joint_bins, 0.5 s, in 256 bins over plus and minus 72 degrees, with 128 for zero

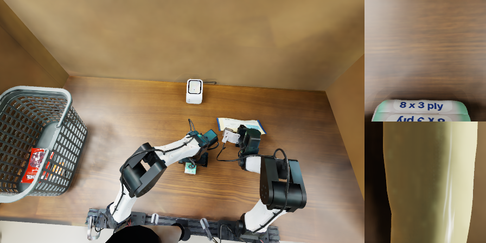R joints -1 107 37 41 1 -91, 452 -267 60, 87 -3 -49, 49 -1 87, 23. L joints -46 123 87 -55 -1 -44, 270 -32 19, -1 2 -100, -6 -100 -2, 91. Camera 16 -3 900, 47 4 -88, 8 -100 0

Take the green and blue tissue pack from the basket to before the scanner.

128 128 128 128 128 128 0 130 119 148 99 126 127 219
